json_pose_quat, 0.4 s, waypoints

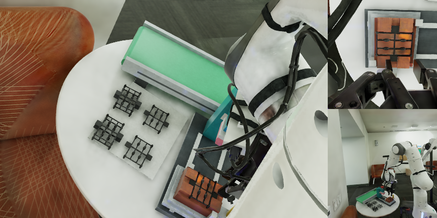R 279 -317 99, 7 6 -100, 80 -60 2, 38. Camera 0 197 702, 52 -50 -69, -30 -86 40
{"arm": {"position": [0.279, -0.317, 0.099], "rotation": [0.010, -0.894, -0.445, -0.044], "gripper": 0.038}}

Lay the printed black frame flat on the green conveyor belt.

{"arm": {"position": [0.291, -0.289, 0.090], "rotation": [-0.001, -0.900, -0.436, -0.011], "gripper": 0.085}}
